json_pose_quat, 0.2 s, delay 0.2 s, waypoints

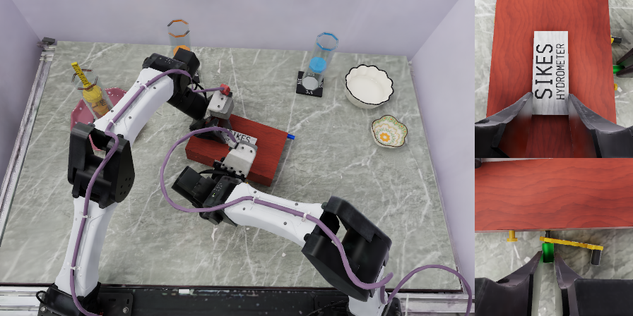R 305 -4 32, 72 -23 -65, -35 -93 -6, 11. L 415 11 81, -28 -82 -50, -94 33 -1, 38. Camera 11 12 851, 40 -4 -92, 1 -100 5
{"right": {"position": [0.305, -0.004, 0.032], "rotation": [0.047, 0.892, -0.175, 0.414], "gripper": 0.011}, "left": {"position": [0.415, 0.011, 0.081], "rotation": [0.406, 0.501, -0.707, 0.292], "gripper": 0.038}}

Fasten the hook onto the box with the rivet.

{"right": {"position": [0.313, -0.006, 0.032], "rotation": [0.047, 0.892, -0.171, 0.417], "gripper": 0.000}, "left": {"position": [0.414, 0.012, 0.082], "rotation": [0.403, 0.506, -0.705, 0.290], "gripper": 0.022}}
